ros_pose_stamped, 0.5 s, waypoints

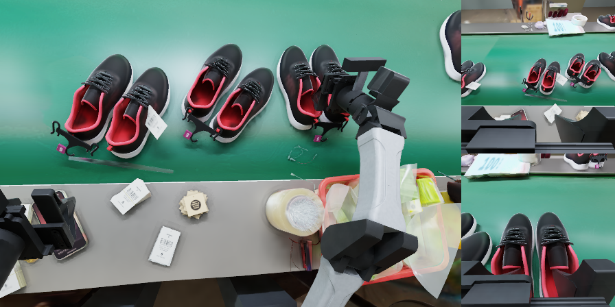R 624 -392 39, 73 7 -68, 9 -100 0, 67. L 338 213 240, 76 2 -65, 0 -100 -2, 74. Camera 339 -8 661, 18 -16 -97, -3 -99 16
right_pose: {position: {x: 0.6237, y: -0.3921, z: 0.0392}, orientation: {x: -0.915, y: -0.042, z: -0.400, w: 0.020}}
right_gripper: {position: 0.0672}
left_pose: {position: {x: 0.3376, y: 0.2135, z: 0.2399}, orientation: {x: -0.910, y: 0.003, z: -0.415, w: 0.011}}
left_gripper: {position: 0.0736}

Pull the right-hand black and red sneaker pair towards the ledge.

right_pose: {position: {x: 0.6237, y: -0.3887, z: 0.0271}, orientation: {x: -0.917, y: -0.043, z: -0.395, w: 0.023}}
right_gripper: {position: 0.0668}
